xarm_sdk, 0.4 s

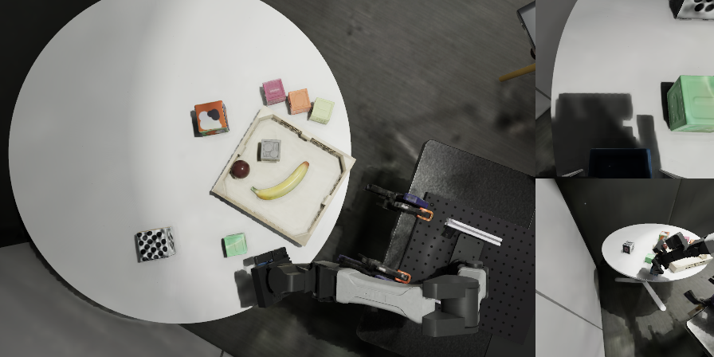R 481 186 34, 57 38 -73, 55 -83 0, 73. Camera 551 -2 1073, 3 -4 -100, -93 -36 -1
arm.set_servo_cartesian([480.7, 185.9, 33.6, -180.0, -43.5, 33.5])
arm.set_gripper_position(843)

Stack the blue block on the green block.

arm.set_gripper_position(372)
